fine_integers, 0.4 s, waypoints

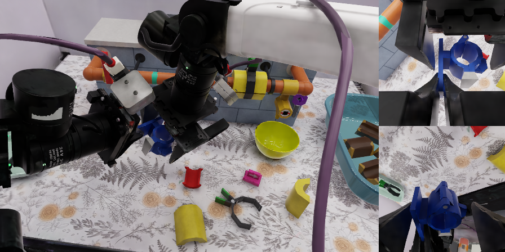R 211 76 169, 18 20 -96, -67 -69 -27, 87. L 205 118 188, 76 -55 -33, -64 -70 -31, 6. Camera -113 2 519, 72 5 -69, 11 -99 4
21096,7612,16936,-26731,10841,-1441,8690,20489,11805,18793,21554,-11287,17110,588

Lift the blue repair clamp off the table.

19637,6356,21791,-26668,10672,-1662,8778,20541,11658,19073,21502,-11065,17169,0
